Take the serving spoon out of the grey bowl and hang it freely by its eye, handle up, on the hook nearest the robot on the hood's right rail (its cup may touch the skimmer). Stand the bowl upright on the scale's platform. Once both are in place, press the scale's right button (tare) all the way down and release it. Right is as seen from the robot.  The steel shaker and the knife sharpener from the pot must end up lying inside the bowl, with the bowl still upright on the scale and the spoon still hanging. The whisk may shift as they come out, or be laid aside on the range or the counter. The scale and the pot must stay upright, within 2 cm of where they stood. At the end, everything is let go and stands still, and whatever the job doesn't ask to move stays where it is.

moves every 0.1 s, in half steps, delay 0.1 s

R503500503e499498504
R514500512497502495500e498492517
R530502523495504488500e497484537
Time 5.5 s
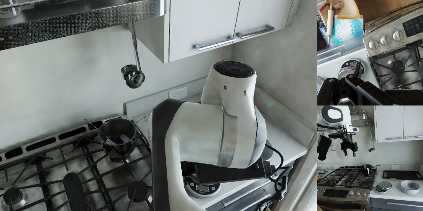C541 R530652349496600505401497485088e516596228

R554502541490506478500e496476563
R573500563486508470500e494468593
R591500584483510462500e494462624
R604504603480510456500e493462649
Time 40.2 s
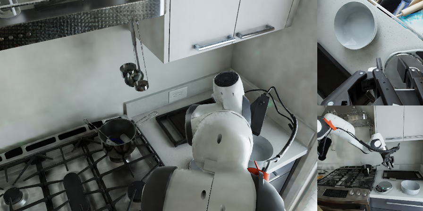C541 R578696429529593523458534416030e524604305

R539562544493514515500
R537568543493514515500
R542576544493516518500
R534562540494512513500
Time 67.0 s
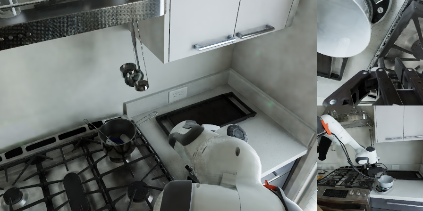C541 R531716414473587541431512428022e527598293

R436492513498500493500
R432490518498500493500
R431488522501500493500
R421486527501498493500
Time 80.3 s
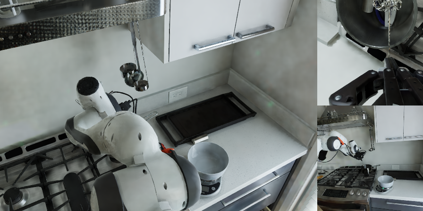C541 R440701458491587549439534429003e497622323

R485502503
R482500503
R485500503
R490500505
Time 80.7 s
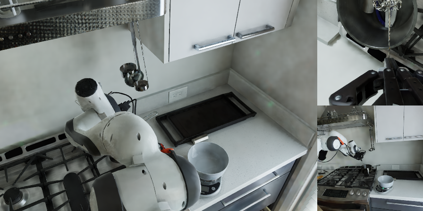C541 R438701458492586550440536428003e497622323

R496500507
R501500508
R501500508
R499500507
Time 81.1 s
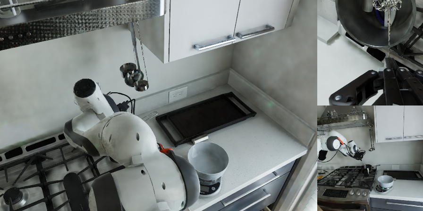C541 R438701458492586550440536428003e496622323

R498500506
R498500506
R498502506
R496502505
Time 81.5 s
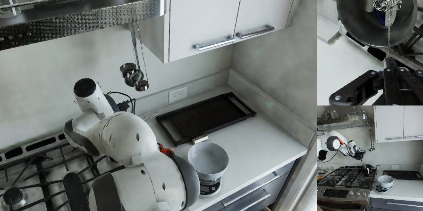C541 R438701458492586551440536429003e496622323

R497504503
hold
hold
hold
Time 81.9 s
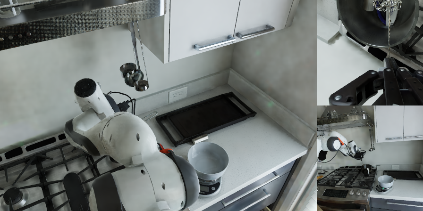C541 R438702459492586551440536429003e496623323

R497498497
R498498496
hold
hold
hold
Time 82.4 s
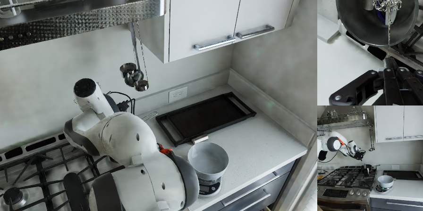C541 R438701459491586551440536428003e496623323

hold
R491502471493504499496
R479502442486508498496
R479502442486508498496
R474502422480512499496
R478504409476516498496
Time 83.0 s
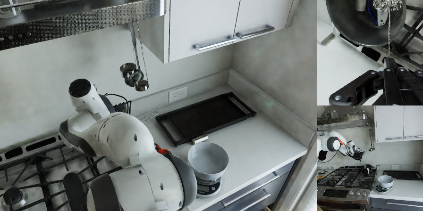C541 R433703454492588547439533428003e495622323

R478508397471518496496
R479522392467520495496
R481536391461522496496
R491534410467520495496
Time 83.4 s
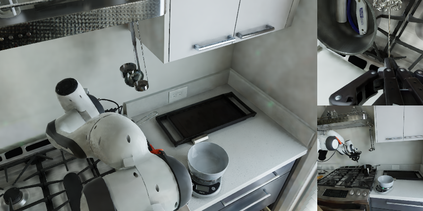C541 R428706442498594534434524429003e492621321

R494546424464522496496
R497556434461524496496
R495546454469520499496
R487558460467520501496
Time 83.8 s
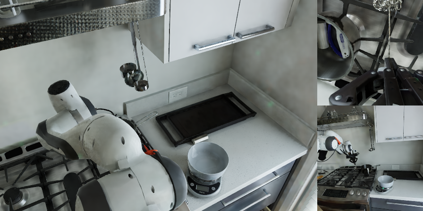C541 R429712432504598520429517432003e490622321

R486570459463522500496
R486558467469520499496
R482568472473518501496
R481576473473518501496
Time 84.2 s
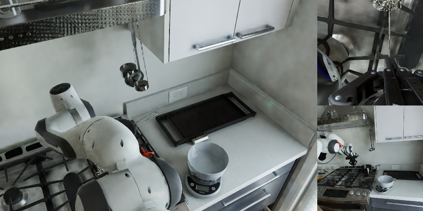C541 R429721427507600505423509437003e488628325

R481572473475516502496
R483576480480514501496
R484570488486510504496
R485564490490508502496
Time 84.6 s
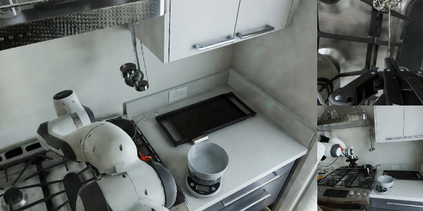C541 R428732424508600495420504441003e486636328

R487544491492506503496
R487534494495506503496
R487528497496504505496
R487526497497504503496
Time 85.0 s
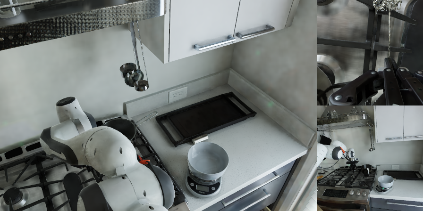C541 R428740423508599492419502442003e485641330

R486526498
R484524500
R486524501
R486524504
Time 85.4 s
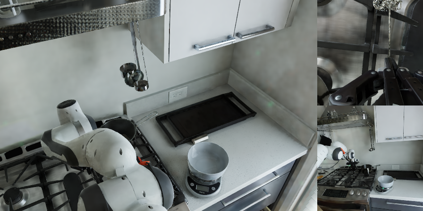C541 R428743422508599491419501442003e485643331

R489524504
R489518504
R489514504
R489514504
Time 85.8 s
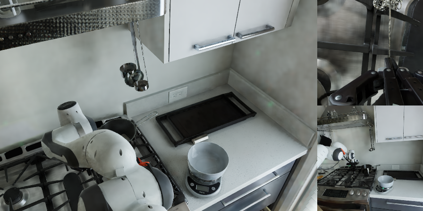C541 R428744422508599490419501442003e485644331

R489514504
R489514504
R489514504
R489514504
R490512502
R493508499
R496502499
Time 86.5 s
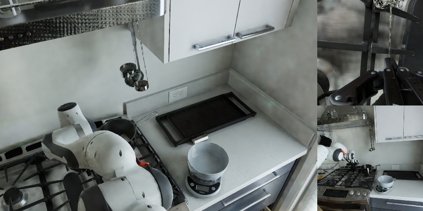C541 R426746423507599491418501443003e484645332

hold
hold
hold
hold
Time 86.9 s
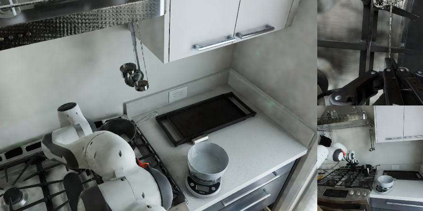C541 R426746423507599491418500443003e484645332

R503502497500500500514
R503502497500500500511
R503502497500500500510
R504496498
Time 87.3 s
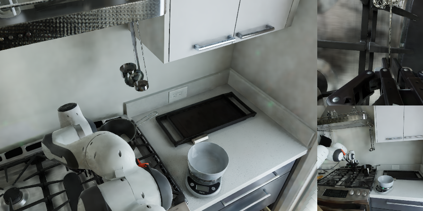C541 R426747423506599491418500443014e484645332

R503490500
R503486500
R503486500
R504486498
R504488498
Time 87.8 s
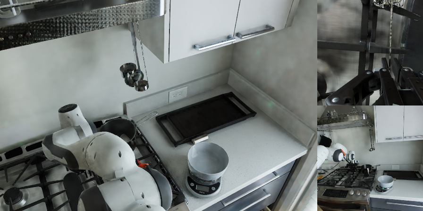C541 R426748423506599491417500444014e484646332

R505490497
R505496494
R505500494
R505470491
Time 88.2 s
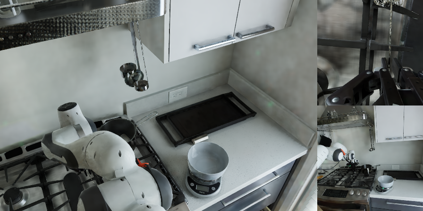C541 R425746423506599492418500443014e484645331

R505438491
R511398502503492500500
R519370509507486501500
R532380525515472505500
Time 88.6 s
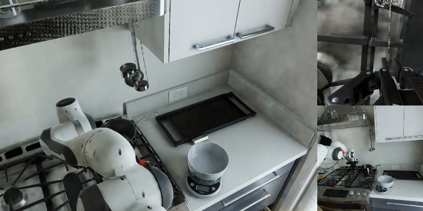C541 R426736425506600495418502442014e486640330

R545400539519464506500
R553432551526456507500
R553456561530454508500
R550470562530452508500
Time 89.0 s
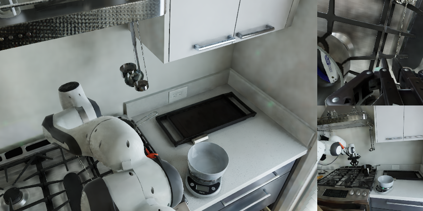C541 R433721433502600507429506430014e491630327

R547472562530450508500
R546472566530452508500
R548472570533452507500
R534478553524464505500
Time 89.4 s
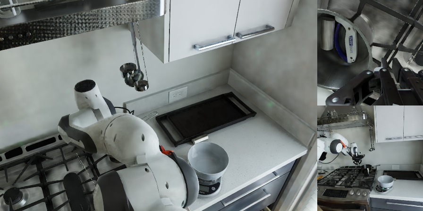C541 R441717443494598521445514418014e498626326

R535490551522466505500
R534498556520470504500
R533502560520470504500
R528504556516476503500
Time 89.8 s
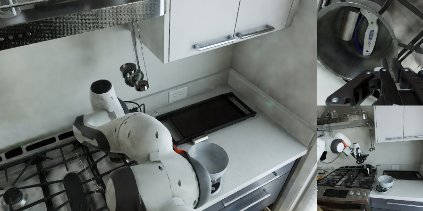C541 R448716450489595529455521413014e504625327

R521510552515480505500
R512512550512482505500
R506512548512484505500
R505512546510486504500
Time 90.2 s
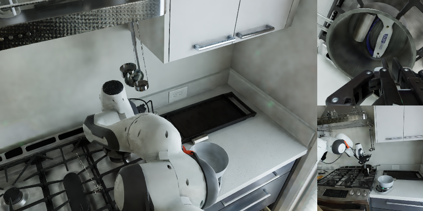C541 R453717454486594532461525411014e507626328

R502508547510488504500
R501506545509488505500
R499504547509490505500
R499504547509490505500
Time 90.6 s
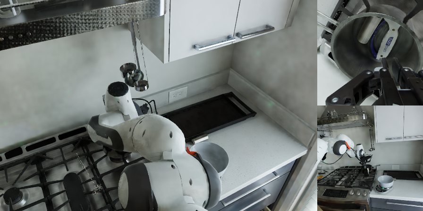C541 R455718456484593533464526410014e509628329

R501506548509490505500
R497504543507492504500
R496504539507494504500
R491500535507494504500
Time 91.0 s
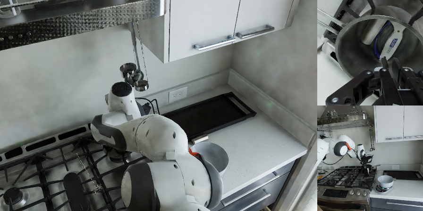C541 R456719458483593534466527410014e510629330

R490500533506494502500
R491500532506494502500
R492500530506496502500
R494500529505496504500
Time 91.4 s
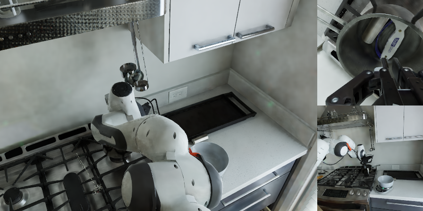C541 R456719459483592535467528410014e510630331

R498498524
R500494518
R499494510
R497494503
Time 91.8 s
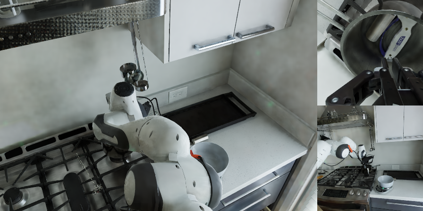C541 R456720462481591536468529410014e511633332

R497496497
R500498494
R500500494
R502500494
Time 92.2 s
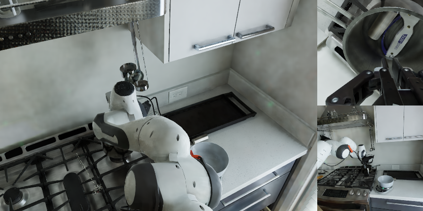C541 R455719463480591536468529410014e511633333

R502500494
R502500494
R502500494
R502500494
R502500494
R502500494
R502500494
R502500494
R501498496
R503496497
R503496497
R504496498
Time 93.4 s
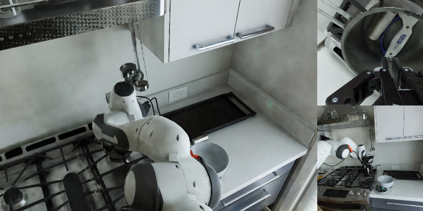C541 R455719463480591536468529410014e511633333

hold
hold
hold
hold
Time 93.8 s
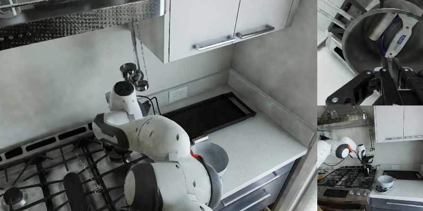C541 R456719462481591536468529410014e511633332

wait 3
R492526512
R488554524501500498500
R481578537
R473594553
R474580557
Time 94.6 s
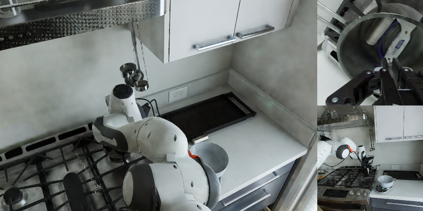C541 R455726462483592535469528409014e509637334

R476576561505502504500
R482568558505502504500
R487558555
R488554548
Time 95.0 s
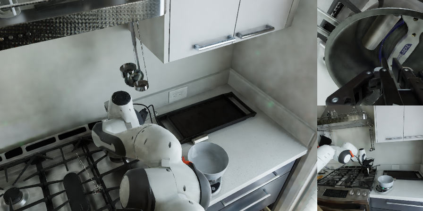C541 R452735467482592535469529409014e506646338

R490550542
R493544536
R495536530
R498532527
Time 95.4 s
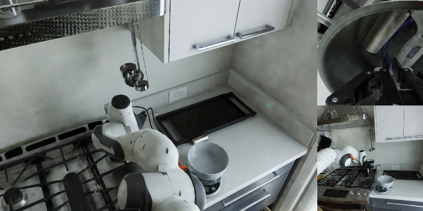C541 R451740469481591536468529410014e504652339

R499530523
R499532523
R501530520
R501530520
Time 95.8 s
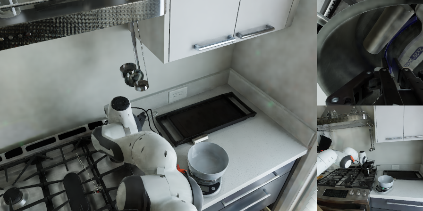C541 R450742471481591537467529410014e503656340

R503530518
R504526517
R505522515
R508518512
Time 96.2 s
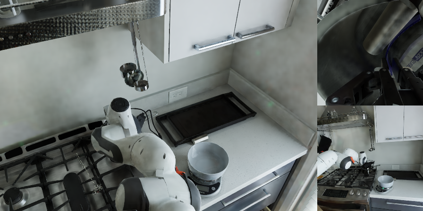C541 R449744472481591537467530410014e502659340

R508518512
R509518511
R508518509
R507512514
